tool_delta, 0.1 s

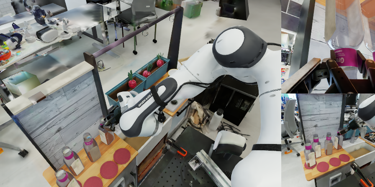R -177 742 532, -71 69 13, -16 1 -99, 39. Camera 919, 0 71 71, 100 0 0

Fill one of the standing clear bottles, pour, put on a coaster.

R496503482498503500461
